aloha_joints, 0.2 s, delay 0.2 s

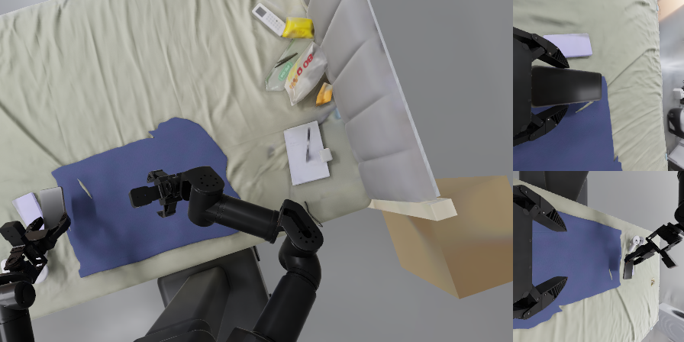R joints -39 -41 59 -106 -13 39 52, 405 -32 203, 0 63 -78, 100 0 0, 94. L joints 4 32 0 -101 27 53 -4, 461 361 93, 61 -9 -79, -14 -99 0, 82. Camera 331 -357 1195, 5 -1 -100, -32 -95 0
[0.065, 0.562, 0.000, -1.755, 0.479, 0.922, -0.071, 0.87, -0.687, -0.724, 1.025, -1.856, -0.227, 0.673, 0.903, 1.00]

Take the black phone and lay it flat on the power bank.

[-0.019, 0.397, 0.160, -1.660, 0.506, 0.990, 0.147, 0.43, -0.687, -0.724, 1.025, -1.856, -0.227, 0.673, 0.903, 1.00]
